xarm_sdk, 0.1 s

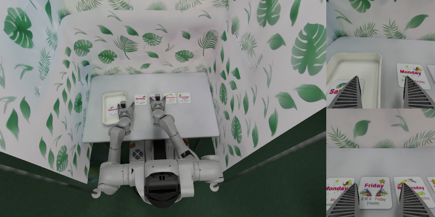R 631 0 62, 80 0 -60, 0 -100 0, 102. L 577 235 78, 80 9 -59, 11 -99 0, 103. Camera -145 5 1351, 47 -3 -88, -5 -100 1
right.set_servo_cartesian([630.8, 0.0, 61.7, -179.9, -53.4, -0.4])
right.set_gripper_position(719)
left.set_servo_cartesian([577.3, 235.4, 78.0, -179.6, -53.7, 5.8])
left.set_gripper_position(733)

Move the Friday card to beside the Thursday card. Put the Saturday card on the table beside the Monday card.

right.set_servo_cartesian([626.8, 20.4, 60.2, -179.3, -53.2, -0.8])
right.set_gripper_position(724)
left.set_servo_cartesian([550.2, 290.9, 72.0, -179.4, -53.2, 7.7])
left.set_gripper_position(772)
